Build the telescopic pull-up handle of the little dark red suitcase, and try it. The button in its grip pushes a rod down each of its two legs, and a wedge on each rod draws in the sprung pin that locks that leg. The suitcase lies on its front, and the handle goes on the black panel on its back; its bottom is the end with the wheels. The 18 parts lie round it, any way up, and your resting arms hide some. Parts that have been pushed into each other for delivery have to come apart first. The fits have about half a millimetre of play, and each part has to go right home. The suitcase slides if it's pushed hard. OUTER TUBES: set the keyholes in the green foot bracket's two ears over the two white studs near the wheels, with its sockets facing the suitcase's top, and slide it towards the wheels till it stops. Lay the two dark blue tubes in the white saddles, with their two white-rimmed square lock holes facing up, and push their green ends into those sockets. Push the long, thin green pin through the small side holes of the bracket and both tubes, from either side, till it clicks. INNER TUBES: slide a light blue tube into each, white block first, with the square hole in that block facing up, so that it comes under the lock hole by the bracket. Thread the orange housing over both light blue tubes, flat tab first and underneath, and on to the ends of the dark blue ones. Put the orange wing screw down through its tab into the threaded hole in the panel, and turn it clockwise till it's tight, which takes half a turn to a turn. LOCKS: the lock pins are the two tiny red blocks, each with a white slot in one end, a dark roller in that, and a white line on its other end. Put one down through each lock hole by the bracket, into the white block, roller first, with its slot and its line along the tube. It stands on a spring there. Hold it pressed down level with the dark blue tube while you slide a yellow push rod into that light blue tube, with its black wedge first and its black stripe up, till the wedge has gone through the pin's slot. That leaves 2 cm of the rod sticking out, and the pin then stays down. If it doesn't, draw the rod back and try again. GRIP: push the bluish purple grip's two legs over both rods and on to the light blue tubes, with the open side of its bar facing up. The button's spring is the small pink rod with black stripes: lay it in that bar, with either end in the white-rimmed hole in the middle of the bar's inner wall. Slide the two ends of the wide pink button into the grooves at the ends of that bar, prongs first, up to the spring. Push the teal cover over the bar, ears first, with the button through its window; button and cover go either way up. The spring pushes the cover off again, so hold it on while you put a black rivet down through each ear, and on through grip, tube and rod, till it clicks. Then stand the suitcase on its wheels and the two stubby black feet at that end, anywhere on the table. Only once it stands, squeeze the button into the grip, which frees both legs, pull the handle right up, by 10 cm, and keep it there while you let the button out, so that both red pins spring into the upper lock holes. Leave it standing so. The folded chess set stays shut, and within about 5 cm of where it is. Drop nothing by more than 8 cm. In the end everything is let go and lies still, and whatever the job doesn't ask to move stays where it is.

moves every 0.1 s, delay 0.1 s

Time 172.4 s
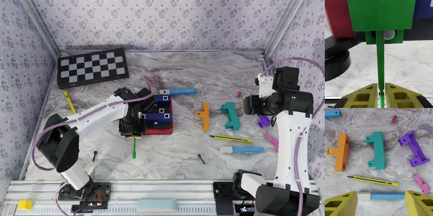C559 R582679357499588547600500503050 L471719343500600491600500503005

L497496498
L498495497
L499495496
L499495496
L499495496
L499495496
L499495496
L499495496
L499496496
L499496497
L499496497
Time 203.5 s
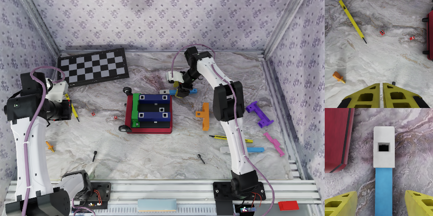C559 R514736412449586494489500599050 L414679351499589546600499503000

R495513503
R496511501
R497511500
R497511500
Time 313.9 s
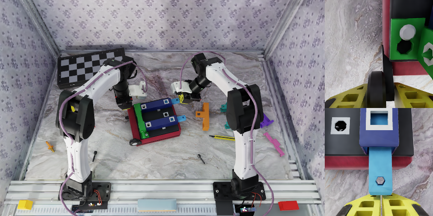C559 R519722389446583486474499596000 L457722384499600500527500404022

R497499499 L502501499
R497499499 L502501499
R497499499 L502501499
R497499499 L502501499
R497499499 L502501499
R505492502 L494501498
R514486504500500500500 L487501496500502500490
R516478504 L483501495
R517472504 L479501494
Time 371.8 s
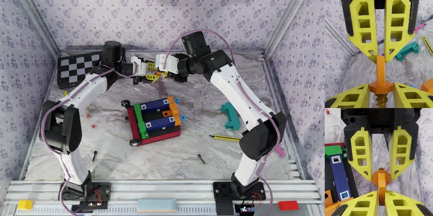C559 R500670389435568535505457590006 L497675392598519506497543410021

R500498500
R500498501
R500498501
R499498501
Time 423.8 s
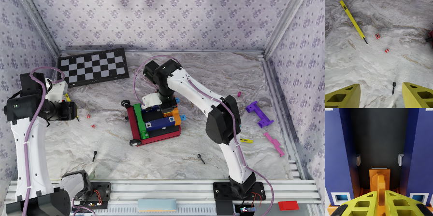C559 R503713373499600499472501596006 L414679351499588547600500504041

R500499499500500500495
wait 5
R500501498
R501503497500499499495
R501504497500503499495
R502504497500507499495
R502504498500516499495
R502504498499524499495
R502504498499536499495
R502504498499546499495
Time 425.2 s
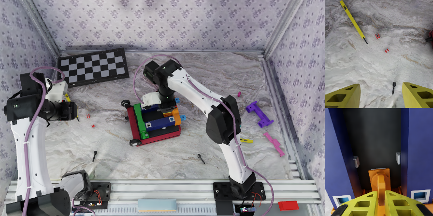C559 R503713373499600500490500599006 L414679351499588547600500504041

R502504498499554499495
R502504497499559499495
R502504498499562499495
R501504498499563499495
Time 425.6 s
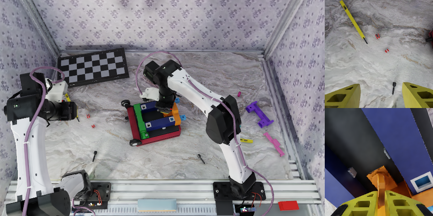C559 R503713373500600500540500592006 L414679351499588547600500504041

R501504498499559499495
R501504498499555499495
R500504498499547500495
R500504498499541500495
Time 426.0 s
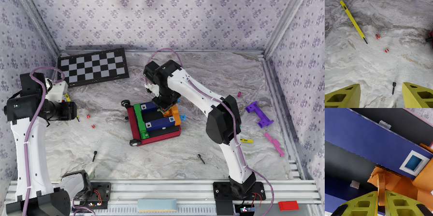C559 R503713372500600500580500560006 L414679351499588547600500504041

R500504498499533500495
R500504498500527500495
R500504498500518500495
R500504498500511500495
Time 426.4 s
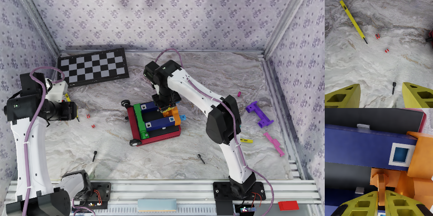C559 R503713372500600500593500537006 L414679351499588547600500504041

R500504499500507500495
R500504499500505500495
R500504499500504500495
R500504499
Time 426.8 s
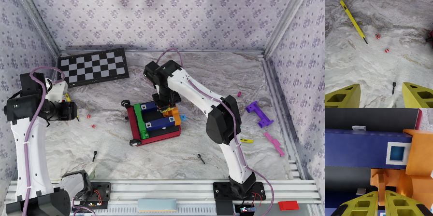C559 R503713372500600500594500533006 L414679351499588547600500504041

R500504499
R500504499
R500504499
R500504499
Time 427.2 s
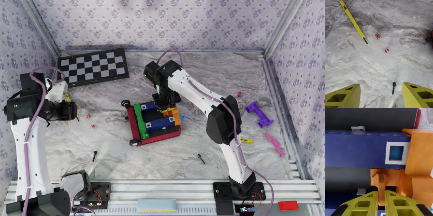C559 R503713372500600500595500532006 L414679351499588547600500504041

R500504499
R500504499
R500504499
R500504498499508500495
R500504498499516500495
R500504498499528500495
R500504498499536500495
R500504498499543500495
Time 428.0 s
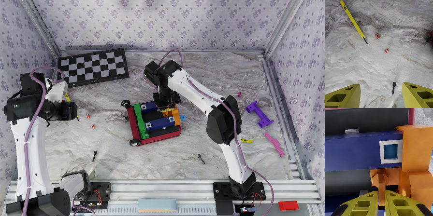C559 R503713372500600500599500517006 L414679351499588547600500504041

R500504499499547500495
R500504499499547500495
R500504499499547500495
R500504499499544500495
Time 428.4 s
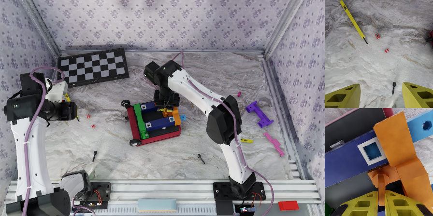C559 R503713372500600500598500478006 L414679351499588547600500504041

R500504499499541499495
R500504499499536499495
R500504499500532499495
R500504499500526500495
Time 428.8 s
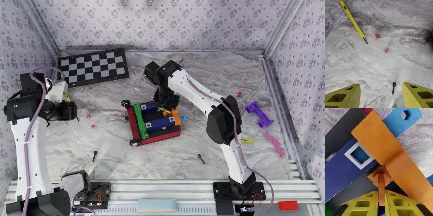C559 R503713372500600500590500456006 L414679351499588547600500504041

R500504499499522500495
R500504499499519500495
R500504499499517500495
R500504499499517500495
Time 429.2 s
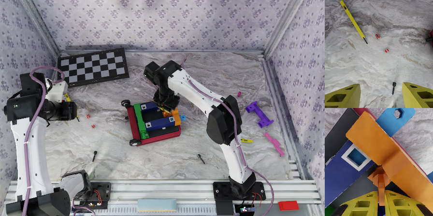C559 R503713372500600500588500452006 L414679351499588547600500504041

R500504499499516499495
R500504499499516499495
R501504499500515499495
R500504499499515499495
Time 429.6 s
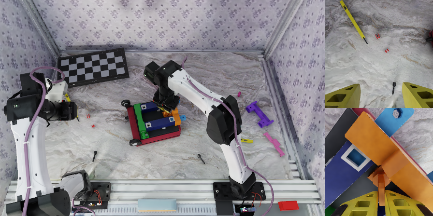C559 R503713372500600500587500451006 L414679351499588547600500504041

R500504499499515500495
R500504499499515500495
R500504499499514500495
R500504499499513499495
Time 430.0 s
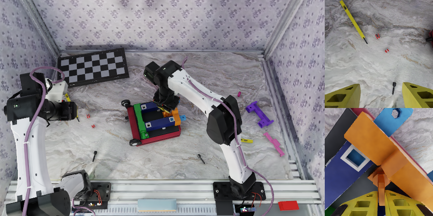C559 R503713372500600500586500450006 L414679351499588547600500504041

R501504499500513499495
R500503499500513499495
R500502499500514500495
R500502498499520500495
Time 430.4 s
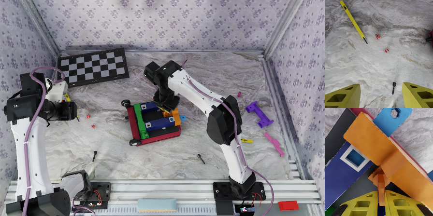C559 R503713372500600500586500449006 L414679351499588547600500504041

R500503498499526500495
R500503499499527500495
R500503500500527500494
R500503500500522500494
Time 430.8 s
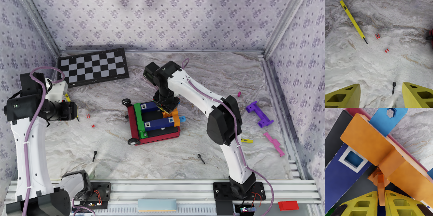C559 R503713371500600500579500439007 L414679351499588547600500504041

R500503500500519500494
R500503501500516500494
R500503501500514500494
R500503501500513500494
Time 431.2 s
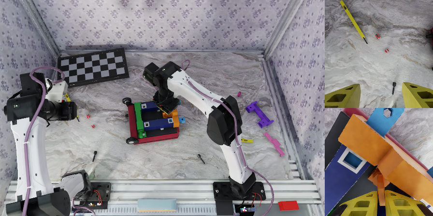C559 R503713371500600500576500435007 L414679351499588547600500504041

R500503501500513500494
R500503501500513500494
R500503501500513500494
R500503501500512500494
R500503501500512500494
R500503501500512500494
R500503501500512500494
R500503501500512500494
R500502501500508500494
R500501500500504500494
R500501500500502500494
R500500499500500500494
R500500500500500500514
R500500500500500500507
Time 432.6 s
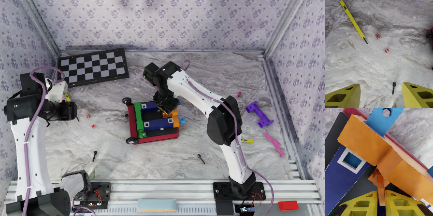C559 R503713371500600500575500434009 L414679351499588547600500504041

hold
R502499500
R502499500
R502499500
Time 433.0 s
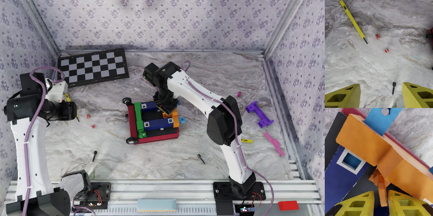C559 R502714371500600500574500432014 L414679351499588547600500504041

hold
R502488500
R502478500
R505467501503495500510
R509462502505492500510
R527465502509482498506
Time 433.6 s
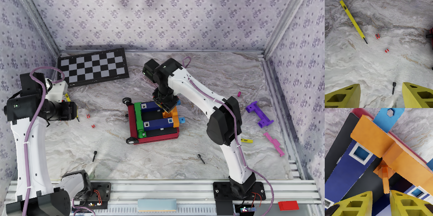C559 R502708372498600502575503434020 L414679351499588547600500504041

R543463505514473497500
R563464505516463497500
R571464507518456499500
R571476504516452499500
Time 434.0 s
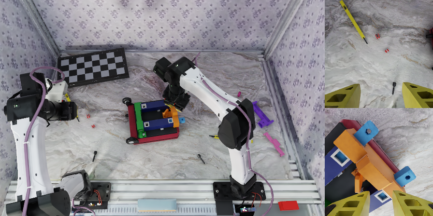C559 R516703370500600505589502454023 L414679351499588547600500504041

R567488501513449499500
R560499497510448500500
R554505494508448502500
R546508491507448506500
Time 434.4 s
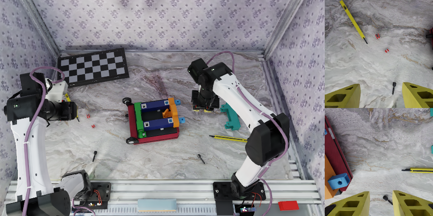C559 R541703366500600508600501495023 L414679351499588547600500504041

R539508489507448509500
R533510488508449512500
R529511488509449514500
R524512488511450516500
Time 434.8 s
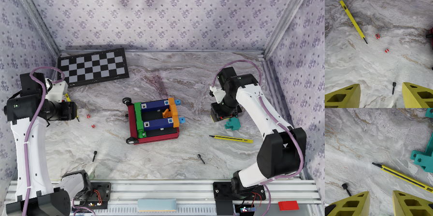C559 R559710359490600502593508536023 L414679351499588547600500504041

R520511489514451518500
R515511491517453520500
R513510492520454522500
R509509495523456523500
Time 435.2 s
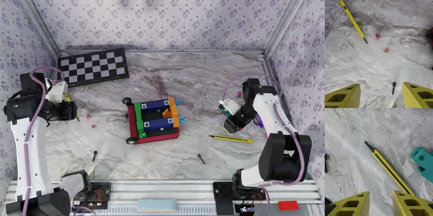C559 R570719352471596498566522572023 L414679351499588547600500504041

R508508497526458524500
R504507501528462523500
R502508503528465523500
R499508507527471520500
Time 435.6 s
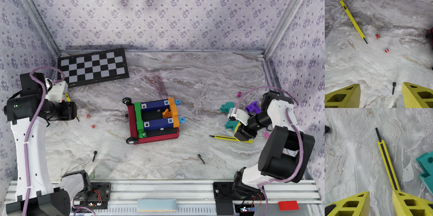C559 R575723349454589501539519590023 L414679351499588547600500504041

R498507510525476518500
R492509510520483513500
R487511510514489509500
R488506508510494506500
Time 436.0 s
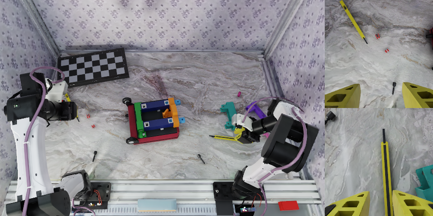C559 R576728349441581504517508598023 L414679351499588547600500504041

R491501508507498504500
R493497508506499504500
R493496506504499504500
R493495504504499504500
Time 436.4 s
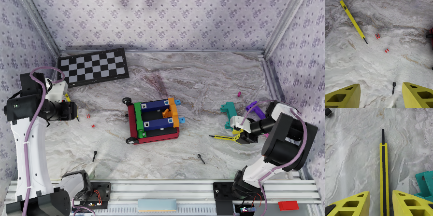C559 R576730350440580506514503599023 L414679351499588547600500504041

R493495503503499504500
R494495503503500504500
R495496502502500503500
R497497501
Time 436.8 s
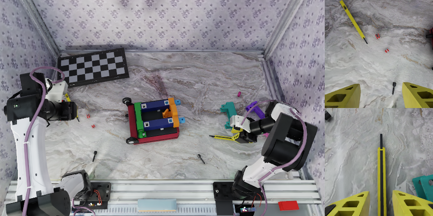C559 R574729351438578508514501599023 L414679351499588547600500504041

R499499500
hold
hold
hold
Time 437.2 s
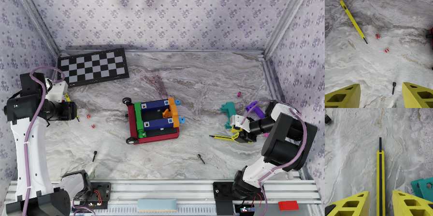C559 R574729352437577508513500599023 L414679351499588547600500504041

R496509500
R492519501
R490522502
R492522505
R495520508
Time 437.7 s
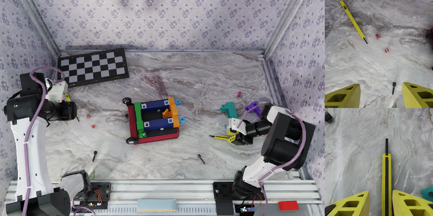C559 R571734350437577506511501599023 L414679351499588547600500504041

R496519508500503499500
R498513507499503499500
R500508506499503500500
R502504505499503500500
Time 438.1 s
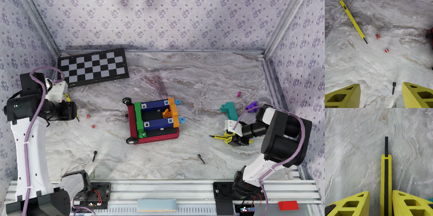C559 R569738351437578507511499599023 L414679351499588547600500504041

R502503503499503500500
R501503503498503500500
R501503502498503500500
R501503501
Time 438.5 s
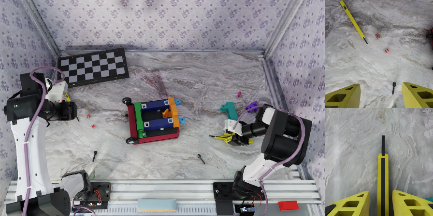C559 R569738352437578508512500599023 L414679351499588547600500504041

hold
hold
hold
R500500500500500500477
